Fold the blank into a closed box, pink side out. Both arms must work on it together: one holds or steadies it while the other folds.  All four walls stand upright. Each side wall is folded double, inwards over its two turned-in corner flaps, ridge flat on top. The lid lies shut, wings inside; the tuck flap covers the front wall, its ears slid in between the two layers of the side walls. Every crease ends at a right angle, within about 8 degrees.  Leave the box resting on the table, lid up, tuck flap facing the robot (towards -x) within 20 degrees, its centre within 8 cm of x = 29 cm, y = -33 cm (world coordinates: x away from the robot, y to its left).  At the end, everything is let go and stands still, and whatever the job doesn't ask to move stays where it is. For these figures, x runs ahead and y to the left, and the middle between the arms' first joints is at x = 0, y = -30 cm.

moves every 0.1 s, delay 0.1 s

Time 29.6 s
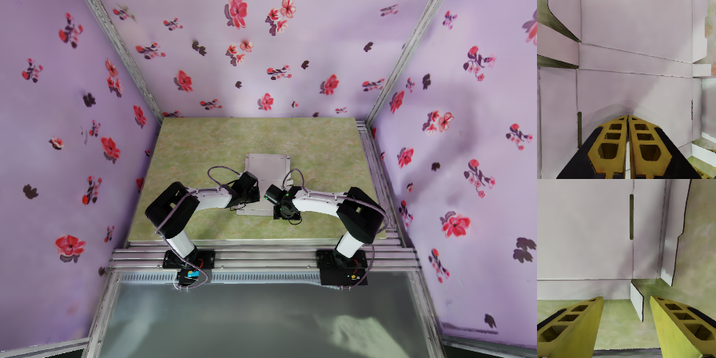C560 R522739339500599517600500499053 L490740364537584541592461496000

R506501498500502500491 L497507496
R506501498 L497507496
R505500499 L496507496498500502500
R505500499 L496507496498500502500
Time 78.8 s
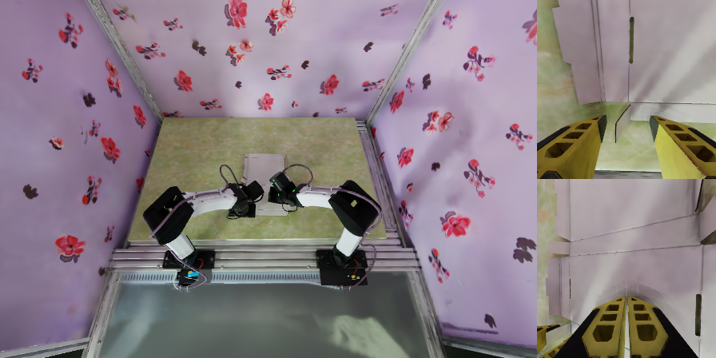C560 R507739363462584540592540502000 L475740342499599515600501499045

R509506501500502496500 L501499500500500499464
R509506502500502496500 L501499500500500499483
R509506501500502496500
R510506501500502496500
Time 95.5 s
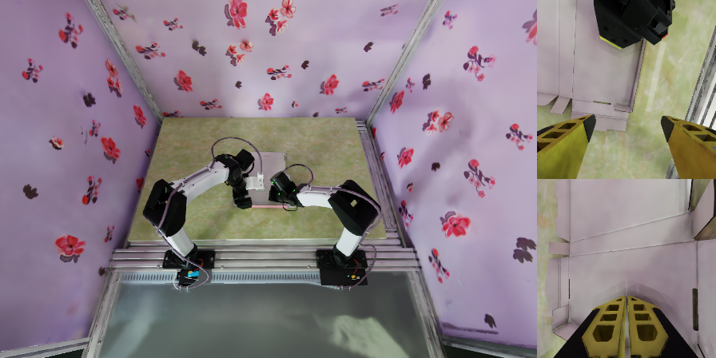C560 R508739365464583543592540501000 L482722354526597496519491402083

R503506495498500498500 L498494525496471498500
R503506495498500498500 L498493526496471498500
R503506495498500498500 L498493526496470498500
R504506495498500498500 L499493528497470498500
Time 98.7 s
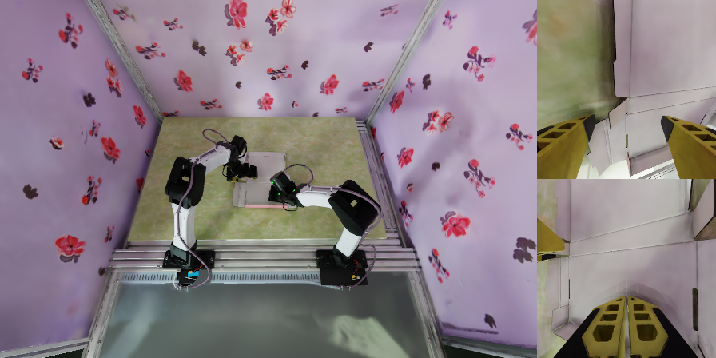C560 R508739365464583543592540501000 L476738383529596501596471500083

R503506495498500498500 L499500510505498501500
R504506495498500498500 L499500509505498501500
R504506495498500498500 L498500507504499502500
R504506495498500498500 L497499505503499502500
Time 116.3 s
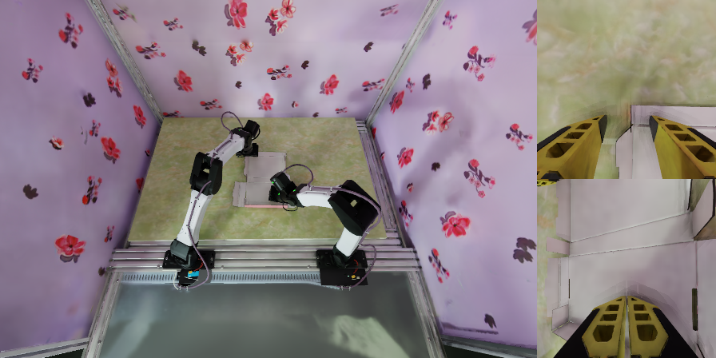C560 R508739365464583543592540501000 L476740424499593537600501499054

R503508494498499498500 L502494503
R504508494498499498500 L501491500
R504508494498500498500 L500483494
R504508494498500498500 L499474489
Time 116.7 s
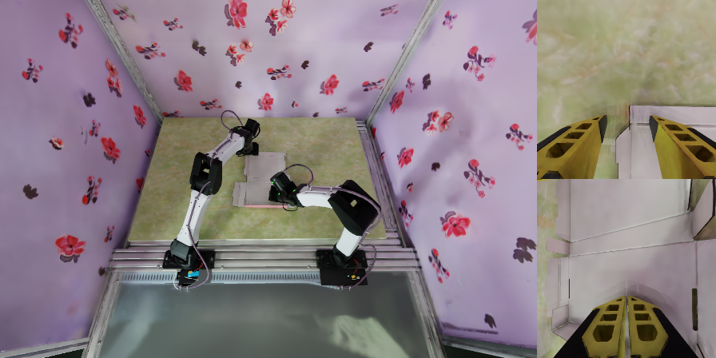C560 R508739365464583543592540501000 L476739425500593537600501499054

R503508494497500498500 L500458485
R503508494498499498500 L501442481503500499500
R504508494498499498500 L502444484504500499500
R504508494498499498500 L501455489504499499500
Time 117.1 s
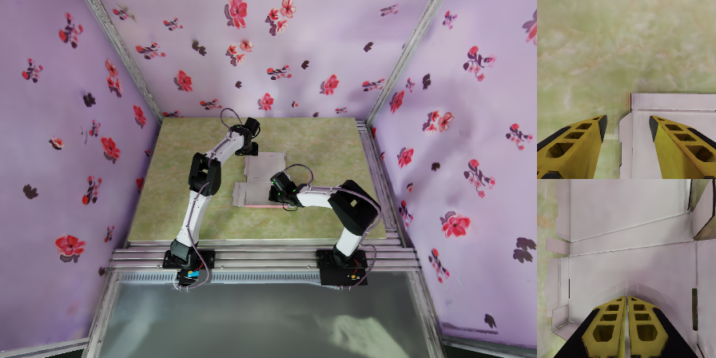C560 R508739365464583543592540501000 L476732421499594535600502498054

R503508494498500498500 L500475480498500494510
R503508494497500498500 L499487469492500489510
R504508494498500498500 L499488460489500484505
R504508494498499498500 L502484458488500480500
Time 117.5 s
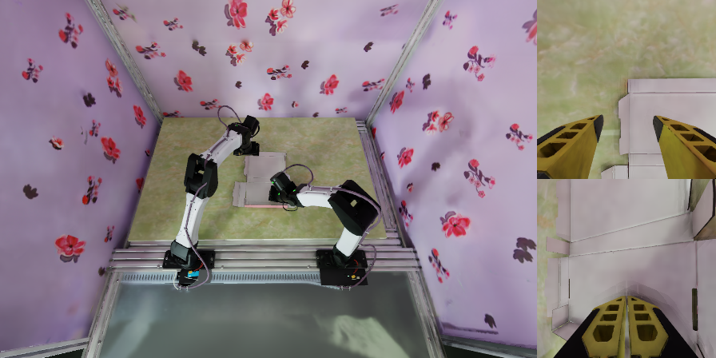C560 R508739365464583543592540501000 L477728414504595530600497496064

R503508494498499498500 L501482460488500478500
R503508494498500498500 L502484461488500478500
R503508494498500498500 L503499472492500483500
R504508494498500498500 L505509484496500489500
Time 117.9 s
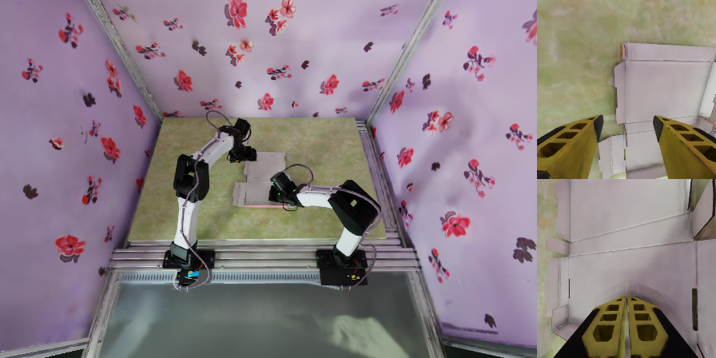C560 R508739365464583543592540501000 L476727401520597516598480498064

R504508494498499498500 L505514495501500493500
R504508494498499498500 L505512504504499494500
R503508494498499498500 L504510507505499495500
R504508494498500498500 L504507508506499496500
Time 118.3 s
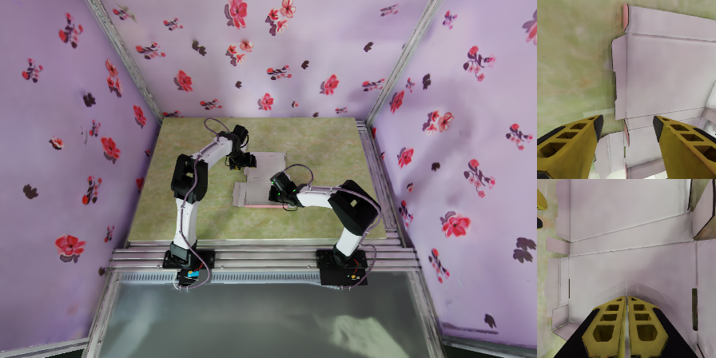C560 R508739365464583543592540501000 L477733397525596510597475499064

R504508494497500498500 L503507508505499496500
R504508494497500498500 L502507506504499497500
R504508494498499498500 L502507506504499497500
R503508494498499498500 L501509505503499497500
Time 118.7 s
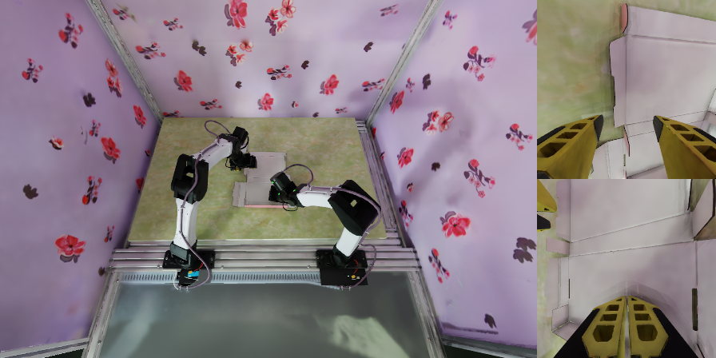C560 R508739365464583543592540501000 L477735397526596512597474499064

R503508494498499498500 L501511503502499498500
R503508494497500498500 L501510503502499498500
R504508494497500498500 L501509503
R504508494498500498500 L500508502
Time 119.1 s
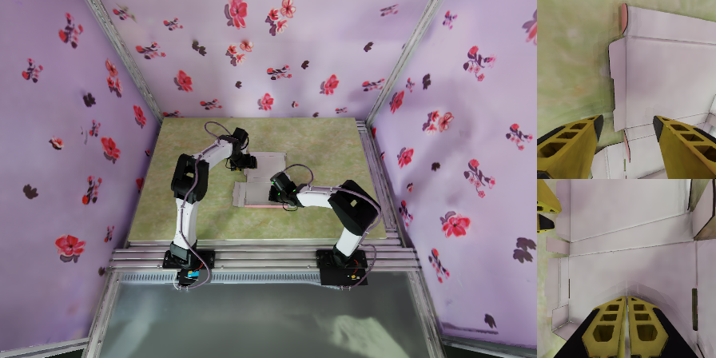C560 R508739365464583543592540501000 L477737398527595513596473498064

R503508494498499498500 L500507502
R503508494498499498500 L500507502
R504508494498499498500 L500507502
R503508494498500498500 L500505502
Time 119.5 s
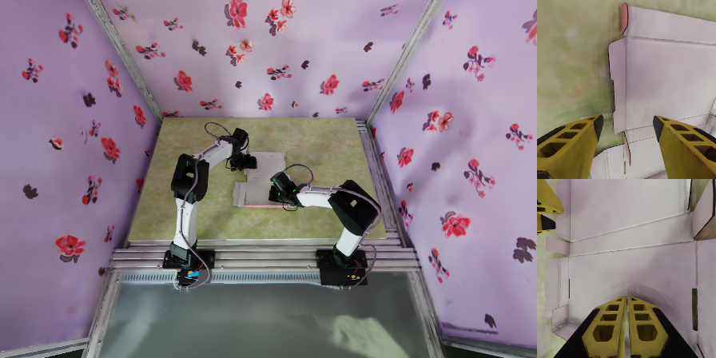C560 R508739365464583543592540501000 L477737398527595514596473498064

R503508494497500498500 L500503502
R504508494498500498500 L500502502
R503508494498499498500
R504508494498499498500
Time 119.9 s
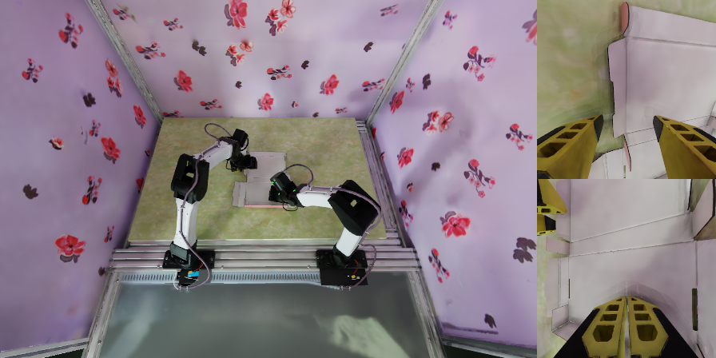C560 R508739365464583543592540501000 L478738399528595515596472499064

R504508494498499498500
R503508494497500498500 L499502499
R503508494497500498500
R503508494498500498500
R504508494498499498500
R504508494498499498500
R503508494498499498500 L500500499500500500460
R504508494497500498500 L500500499500500500460
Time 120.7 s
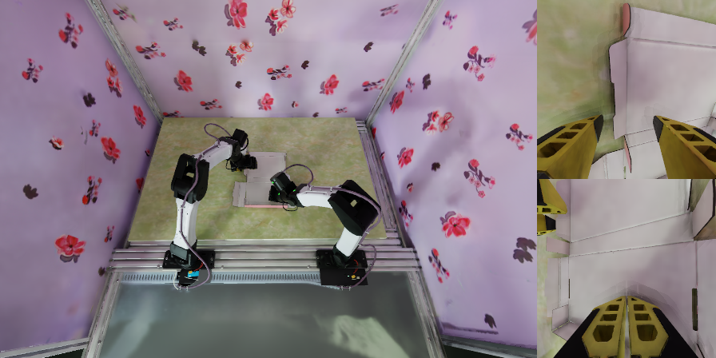C560 R508739365464583543592540501000 L477738399528595515596472499054

R503508494497500498500 L500500499500500500463
R504508494498500498500 L500499500500500500483
R504508494498499497500 L500499501500500500493
R503508494498499498500 L500499501
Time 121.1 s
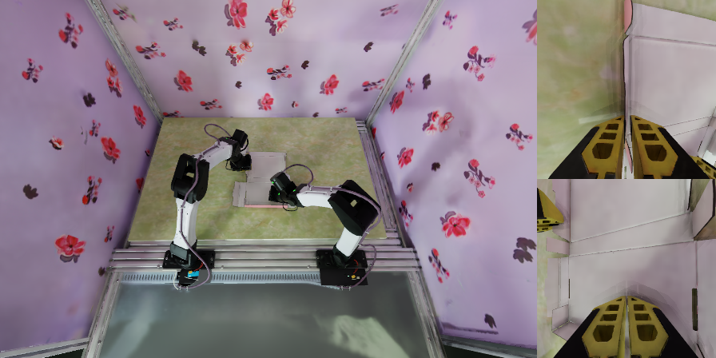C560 R508739365464583543592540501000 L477739398528595514596472499006

R503508494498500498500 L501498501
R503508494497500498500 L500498501
R504508494498500498500 L500499501500500500539
R504508494498499498500 L501499501500500500539
R503508494498499498500 L500499501500500500520
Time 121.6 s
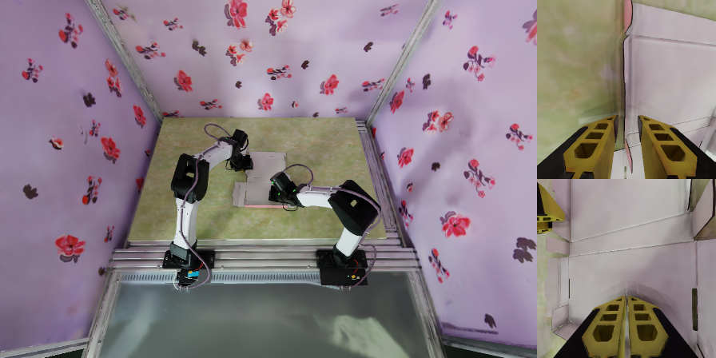C560 R508739365464583543592540501000 L477739398528595514596472499035

R503508494498499498500 L500498501
R503508494497500498500 L501498501
R504508494497500498500 L501498501
R504508494498500498500 L501499500501500507511
R503508494498499498500 L501501500500500515511
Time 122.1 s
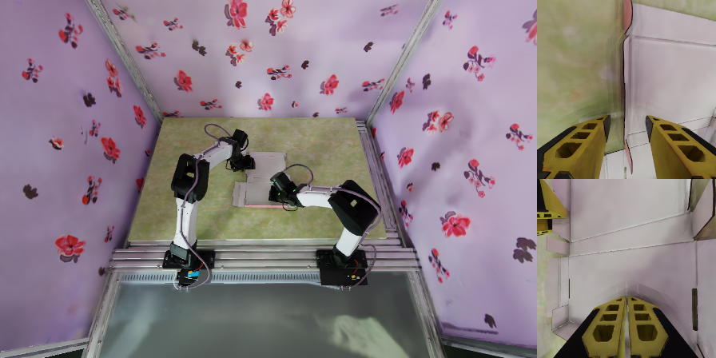C560 R508739365464583543592540501000 L477739399528595515596472499047

R504508494498499498500 L499503499500500523505
R504508494498499498500 L498505495499499528500
R503508494497500498500 L493507490498499531500
R503508494497500498500 L488507489498498532500
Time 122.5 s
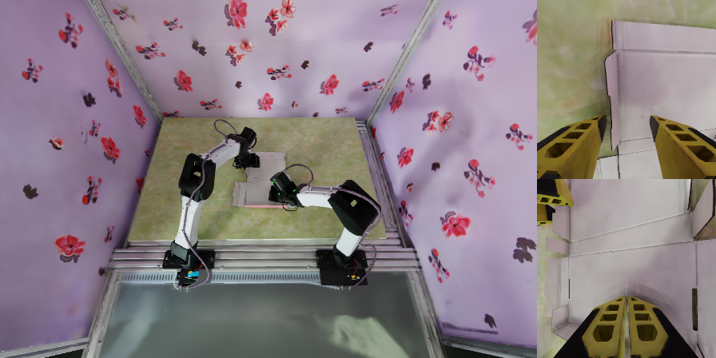C560 R508739365464583543592540501000 L481738401515598517599486498055

R503508494498499498500 L483505490498497526500
R503508494498499498500 L482503491499497519500
R504508494498499498500 L482500491499498513500
R503508494497500498500 L486499494500499509500
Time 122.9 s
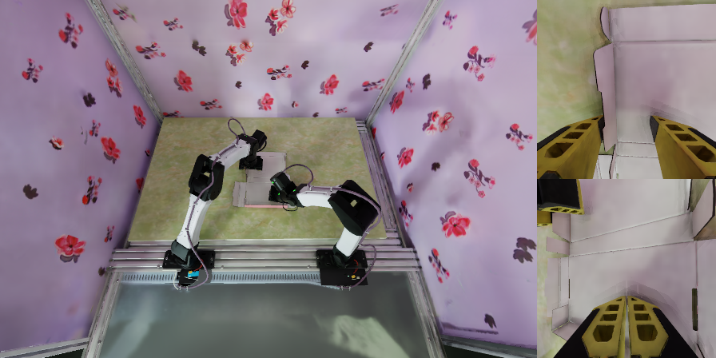C560 R508739365464583543592540501000 L481740400497599516600503498055

R504508494497500498500 L487499494499499509500
R504508494498500498500 L487499494499499509500
R503508494498499498500 L488499494499499508500
R504508494498499498500 L492500496500500505500
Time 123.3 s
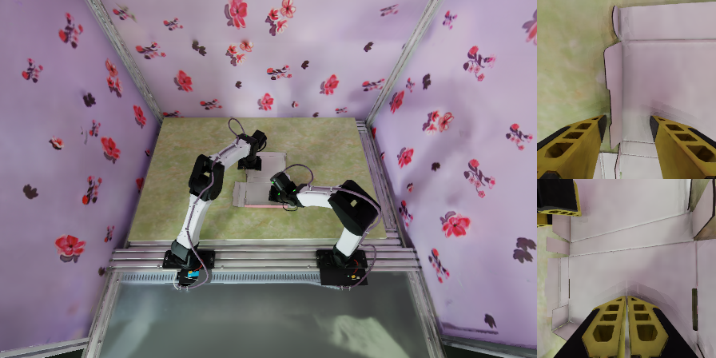C560 R508739365464583543592540501000 L479740400493599516600507500055

R504508494498499498500 L495500497500500503500
R503508494497500498500 L496501497
R503508494497500498500 L496501497
R504508494498500498500 L497501497
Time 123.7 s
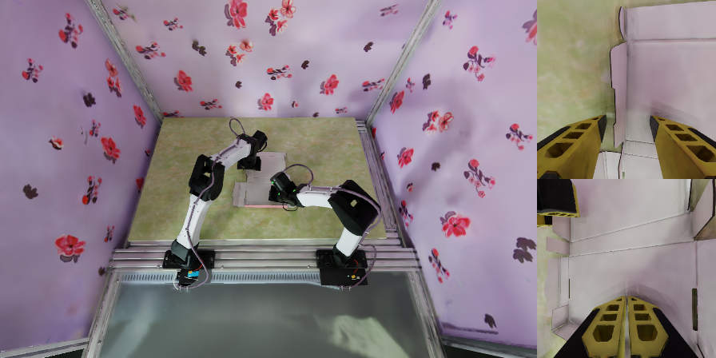C560 R508739365464583543592540501000 L478739400490598516599510500055

R504508494498499498500 L498501496499500501460
R503508494498499498500 L499501496499500500460
R504508494498499498500 L500500498499500500464
R503508494497500498500 L501499500500500499483
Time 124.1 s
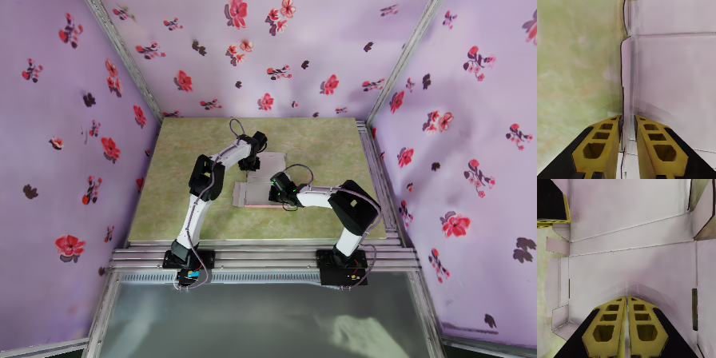C560 R508739365464582543592540501000 L477740399488598515599512500009

R504508494497500498500 L502499500
R504508494497500497500 L502499500
R504508494497499497500 L502499500
R504508494497499497500 L502499501
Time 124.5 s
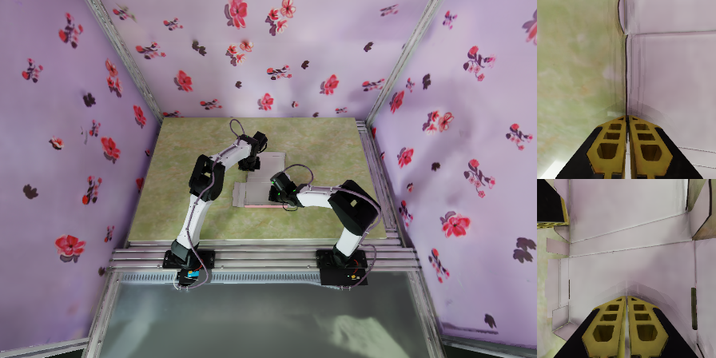C560 R508739365464582544592540501000 L478740398488598515599512500001

R504508494497499497500 L502499501
R504508494497500497500 L501499501
R504508494497500497500
R504508494497500497500 L502499500
R504508494497499497500 L502499500
R504508494497499497500 L502499500
R504508494497499497500
R504508494497500497500
R504508494497500497500 L500496500507501499499
R504508494497500497500 L499493499513501499499
R504508494497499497500 L498490499518500499499
R504508494497499497500 L499487500520500501499
R504508494497500497500 L499485500522501503499
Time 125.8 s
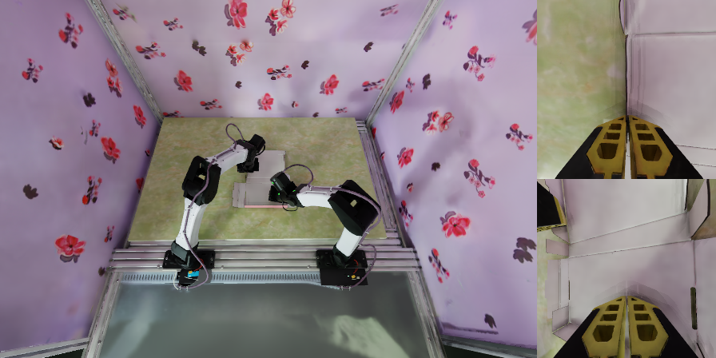C560 R508739365464582543592540501000 L477739398492596528600508502001

R504508495498500497500 L500484500523501503499
R504508495498500497500 L500483499523501503499
R505508495498500497500 L501482499523501503499
R505508495498500497500 L502482498523501503499
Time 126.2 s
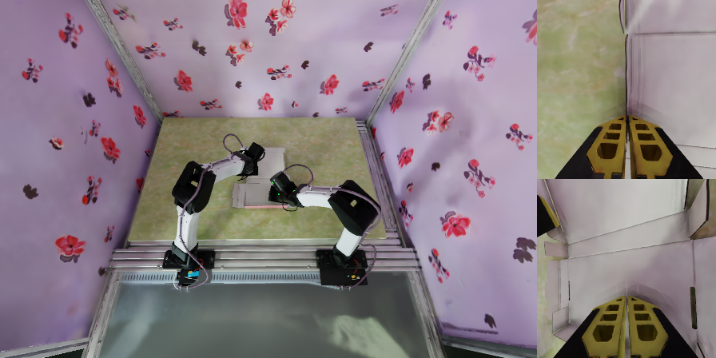C560 R507739365463582543592540501000 L476736397492587548600507505001

R505508495498500497500 L502482498523501503499
R505508495498500497500 L502482497523501503499
R505508495498500497500 L502483497523501503499
R505508495498500497500 L502483496524501503499
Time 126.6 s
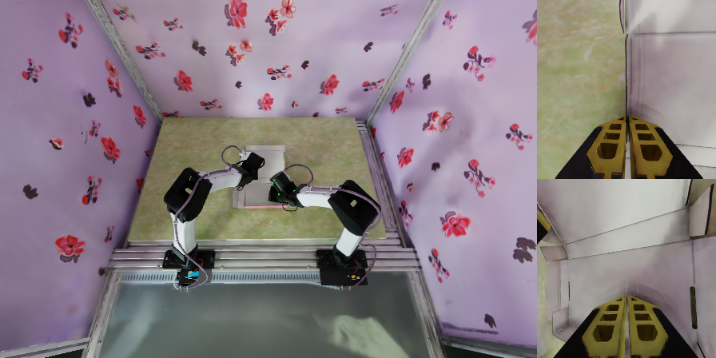C560 R507739365463582543592540501000 L476732395491574566600505507001

R505508496498500497500 L503483496524501504499
R505508496498500497500 L503484495524501504499
R505508496498500497500 L503485495524501503499
R505508495498500497500 L503485494524501503499
